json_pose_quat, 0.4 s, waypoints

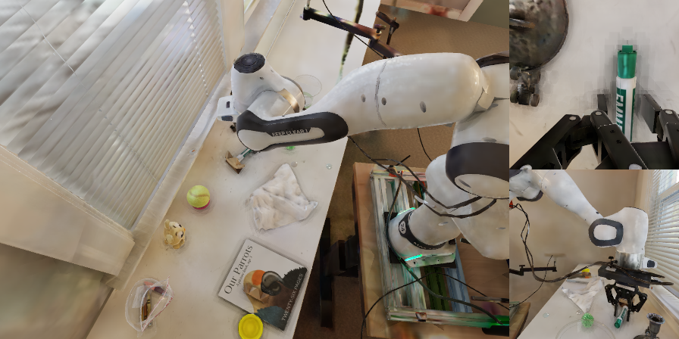R 530 -211 16, 0 0 -100, -75 66 0, 40. Camera 486 267 799, 3 -45 -89, -100 -8 1
{"arm": {"position": [0.530, -0.211, 0.016], "rotation": [0.003, 0.409, -0.912, 0.000], "gripper": 0.040}}

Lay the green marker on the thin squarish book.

{"arm": {"position": [0.530, -0.210, 0.017], "rotation": [0.001, 0.409, -0.912, -0.001], "gripper": 0.000}}
